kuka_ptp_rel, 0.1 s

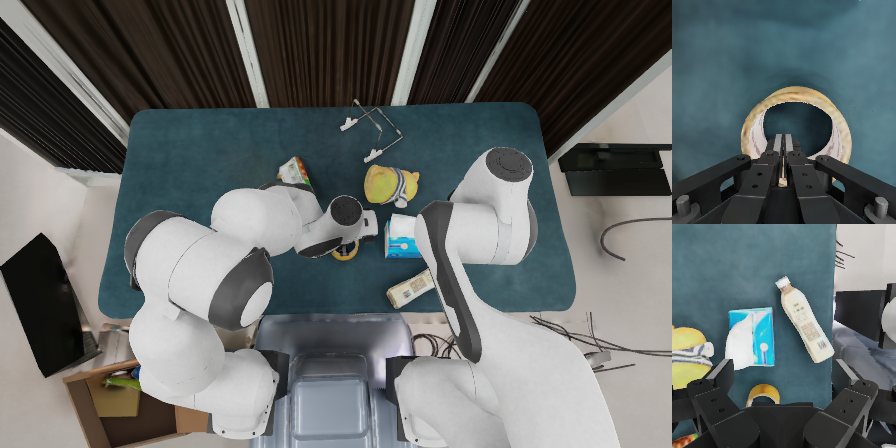R joints 0 -41 0 -153 1 112 45, 327 -248 314, -1 0 -100, -100 1 1, 85. L joints -9 16 -20 -146 36 163 -27, 392 0 48, 12 3 -99, -98 -17 -12, 1. Camera 31 -1 1169, 34 2 -94, 4 -100 0

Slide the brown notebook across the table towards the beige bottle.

L: PTP_REL {A1 0.82, A2 1.07, A3 -0.05, A4 1.86, A5 -0.60, A6 -0.72, A7 1.70}
L: GRIP(0.0)
